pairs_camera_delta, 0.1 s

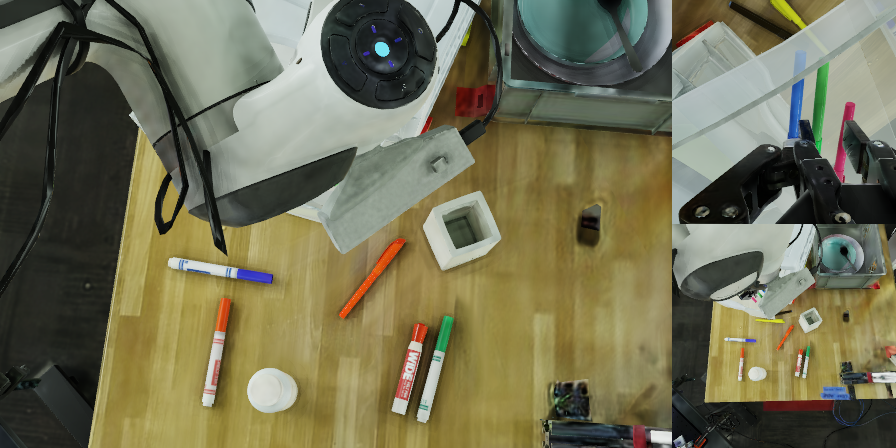R -26 -86 733, -14 4 99, -82 56 -14, 24. Camera 955, 0 -24 -97

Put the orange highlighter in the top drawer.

position x=+0 y=+0 z=+0 rotation rx=+0.0 ry=+0.1 rz=+0.0
